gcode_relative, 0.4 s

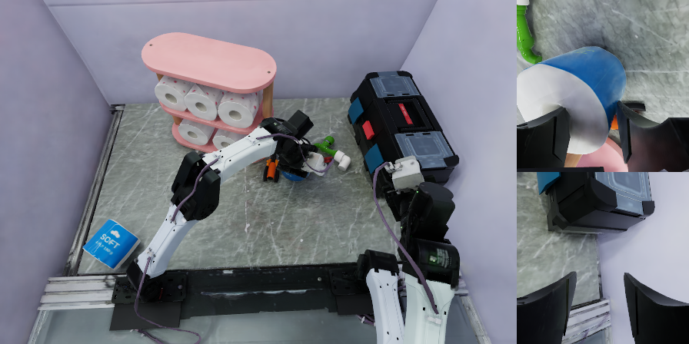R 153 -401 229, 80 -42 -43, -9 -79 61, 55. L 364 -135 79, 12 -47 -88, -82 45 -35, 48. Camera -155 12 860, 53 -3 -85, -4 -100 1

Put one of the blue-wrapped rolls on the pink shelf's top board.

T2 G91 G1 X-6.7 Y0.3 Z33.3 A-0.2 B1.7 C-0.2 S2.7
